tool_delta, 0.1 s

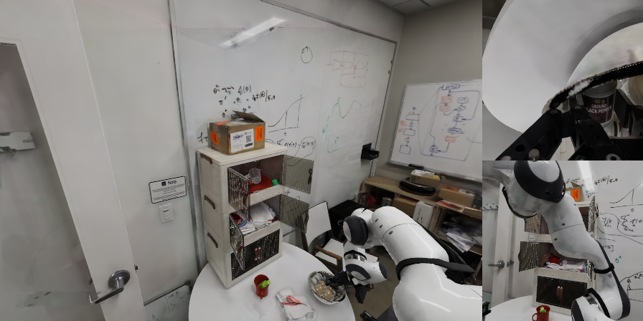R 500 1048 860, -47 75 46, -70 1 -72, 34. Camera 1105, -1 31 95, 100 2 0

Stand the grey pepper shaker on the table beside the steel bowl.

R475507443498504499466
